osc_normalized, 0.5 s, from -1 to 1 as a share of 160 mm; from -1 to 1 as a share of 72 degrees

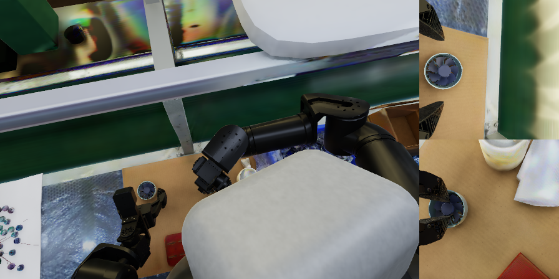R 245 34 27, 3 2 -100, -62 78 0, 23. L 265 257 41, 64 3 -76, 4 -100 0, 92. Camera 137 54 843, 32 -7 -95, -21 -98 0

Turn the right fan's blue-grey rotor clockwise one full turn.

[0.000, -0.005, -0.001, -0.026, 0.099, -0.581, 0.56, 0.000, 0.000, 0.000, 0.000, 0.000, 0.000, -1.00]
